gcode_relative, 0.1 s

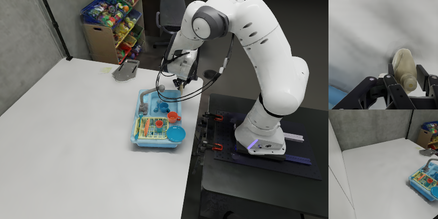R 394 -387 53, 11 -13 -99, -81 -58 -2, 39. Camera 300 543 908, 14 -63 -76, -98 -22 0

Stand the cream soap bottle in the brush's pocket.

G91 G1 X-1.0 Y0.7 Z1.7 A0.0 B0.0 C0.0 S0.0
